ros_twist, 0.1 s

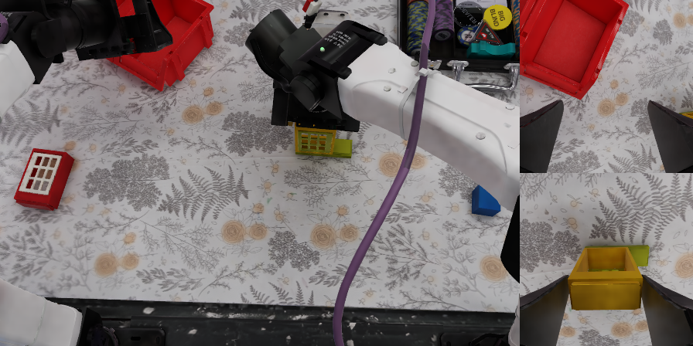R 346 -33 96, 49 -6 -87, -12 -99 0, 71. L 451 236 170, 70 -30 -65, -14 -95 29, 91. Camera 7 -2 705, 37 8 -92, 2 -100 -8

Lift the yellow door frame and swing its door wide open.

right_twist: {linear: {x: 0.004, y: -0.001, z: 0.000}, angular: {x: 0.00, y: 0.01, z: -0.08}}
right_gripper: {position: 0.066}
left_twist: {linear: {x: 0.000, y: 0.000, z: 0.000}, angular: {x: 0.00, y: 0.00, z: 0.00}}
left_gripper: {position: 0.091}
